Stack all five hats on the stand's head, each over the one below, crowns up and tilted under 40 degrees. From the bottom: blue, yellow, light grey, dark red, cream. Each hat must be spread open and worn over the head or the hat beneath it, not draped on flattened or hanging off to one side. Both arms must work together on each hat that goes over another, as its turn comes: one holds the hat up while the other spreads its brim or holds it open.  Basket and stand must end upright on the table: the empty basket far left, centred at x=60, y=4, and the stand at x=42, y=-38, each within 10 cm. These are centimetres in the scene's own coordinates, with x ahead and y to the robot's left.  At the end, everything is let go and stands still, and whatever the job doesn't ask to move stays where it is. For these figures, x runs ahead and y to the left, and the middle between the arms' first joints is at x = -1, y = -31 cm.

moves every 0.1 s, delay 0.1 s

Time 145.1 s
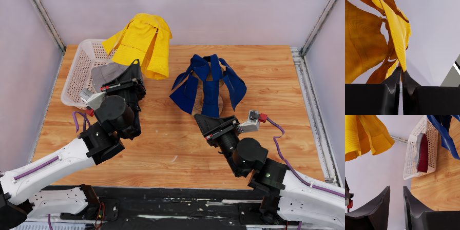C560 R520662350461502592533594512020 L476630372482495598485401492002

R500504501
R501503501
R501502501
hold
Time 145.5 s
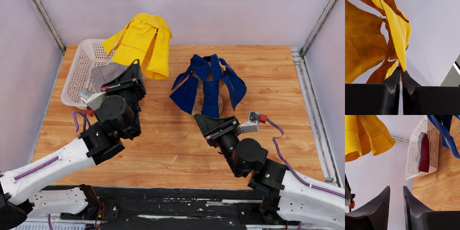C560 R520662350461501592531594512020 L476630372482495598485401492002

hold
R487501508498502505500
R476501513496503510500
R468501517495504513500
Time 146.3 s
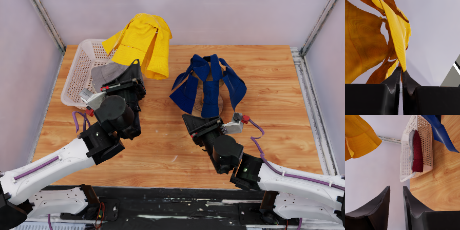C560 R511671355465507593527596503020 L476630372482495598485401492002

R483477508501502513500
R487480506500502511500
R489479505500501510500
R489478504501501510500
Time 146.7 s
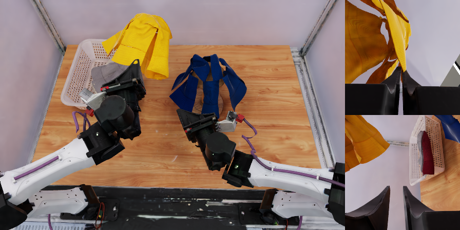C560 R506669358467505594518598501020 L476630372482495598485401492002

R489480504501501509500
R488483504501501508500
R490483503501501507500
R493482501501500507500
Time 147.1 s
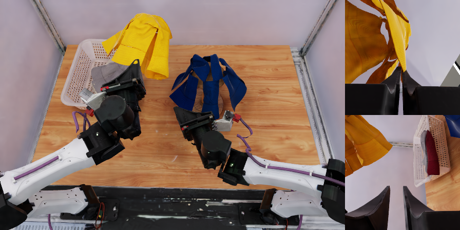C560 R504668360468505595514599500020 L476630372482495598485401492002

R495481500501500506500
R496482500501500505500
R496482500502500504500
R496484499502499503500
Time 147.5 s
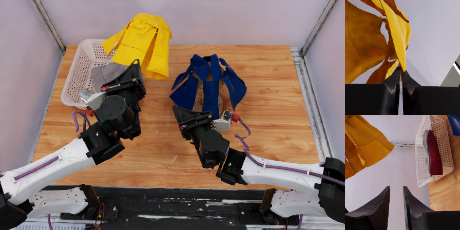C560 R504667360469504595512599500020 L476630372482495598485401492002

R497487499
R498493499
R499497499
hold
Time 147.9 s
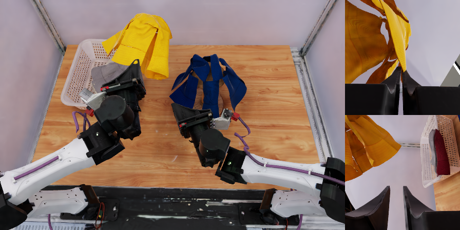C560 R503664360469502595509600501020 L476630372482495598485401492002

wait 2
R499496505504493500500
R498493510508486501500
R497490514512480501500
R498492516514476500500
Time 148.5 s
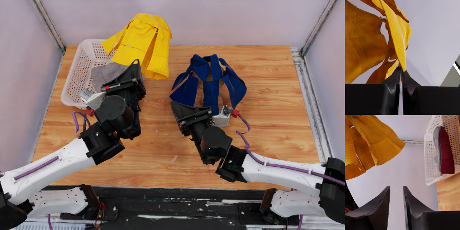C560 R503661362464498593507600505020 L476630372482495598485401492002

R493496510515473499500
R489498507515470498500
R487500504515469498500
R488499503515469498500
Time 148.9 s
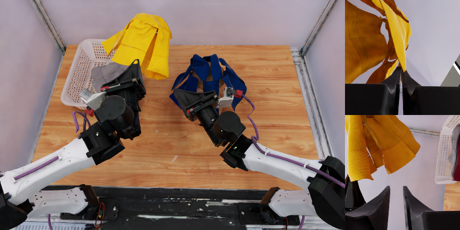C560 R503658370445485582502598519020 L476630372482495598485401492002

R490498497512475499500
R491491495513477501500
R492484495513478502500
R495481500514480503500
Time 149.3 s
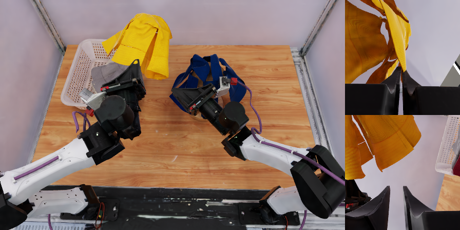C560 R501660372431481569500597526020 L476630372482495598485401492002

R498486500510485503500
R499489497508486503500
R499490497508487503500
R500489502508487503500
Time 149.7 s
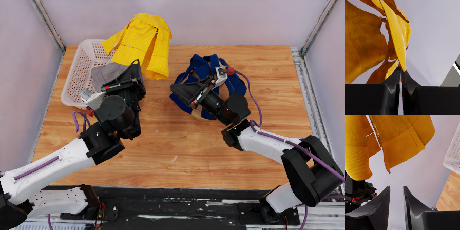C560 R500656373421474556494594534020 L476630372482495598485401492002

R502490505508487503500
R502493502506489502500
R503494499504492502500
R502496496503495502500
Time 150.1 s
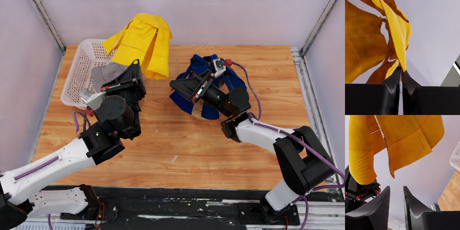C560 R499655375417470548489592539020 L476630372482495598485401492002

R503497497502497502500
R503498500
R503500502
R503501503
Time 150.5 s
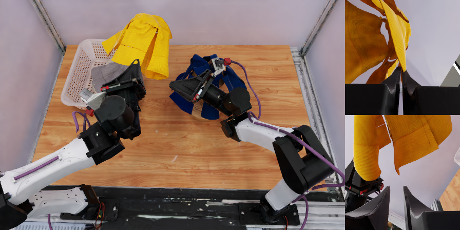C560 R499654373416468544487590541020 L476630372482495598485401492002

R503501503
R502500501
hold
hold
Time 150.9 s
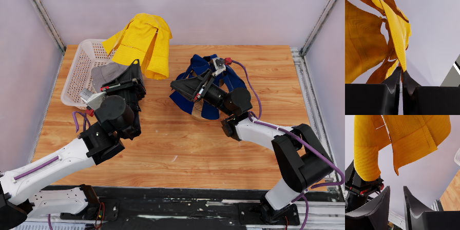C560 R500654374416468543486590540020 L476630372482495598485401492002

hold
hold
R495498504499500499507
R490495508499500499507
R485492512499500499506
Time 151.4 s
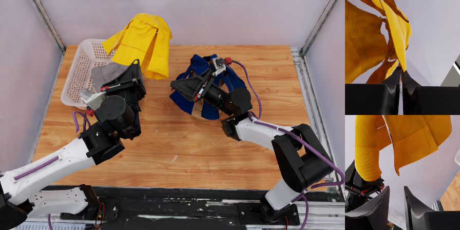C560 R500653374416467543486590541023 L476630372482495598485401492002

R481495514
R481500514497501498500
R480503511496501498500
R482504510496501498500
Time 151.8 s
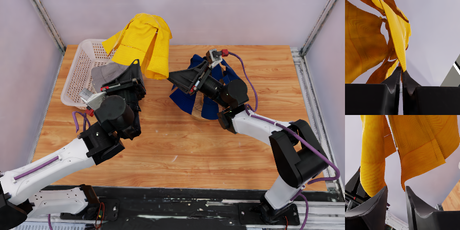C560 R496648378416465542484589542027 L476630372482495598485401492002

R484504509497502498500
R486503509497502498500
R487504508498502497500
R487503508498502497500
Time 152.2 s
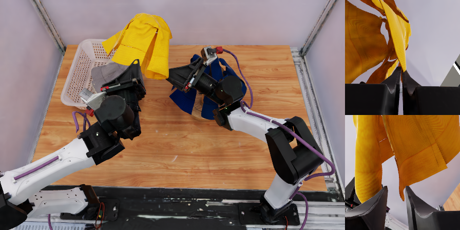C560 R493648380416466542484590541027 L476630372482495598485401492002

R487504508498503497500
R488505507498503498500
R490507505498503498500
R492507504498502497500
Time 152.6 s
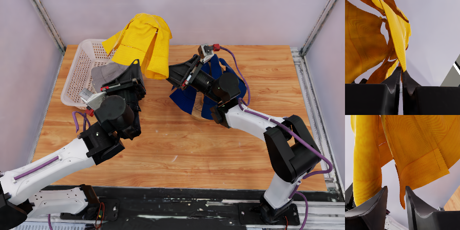C560 R490647381416466542484590541027 L476630372482495598485401492002

R494506504498502497500
R495505503499502498500
R495505502499502498500
R495506502499502498500
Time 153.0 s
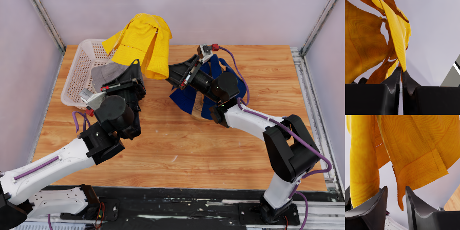C560 R490647382416466542484590541027 L476630372482495598485401492002

R495506502
R497504502
R499503502
hold
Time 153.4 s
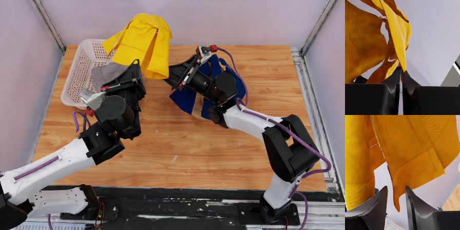C560 R489648382416468544486591540027 L476630372482495598485401492002

hold
hold
hold
R500499500500500500473
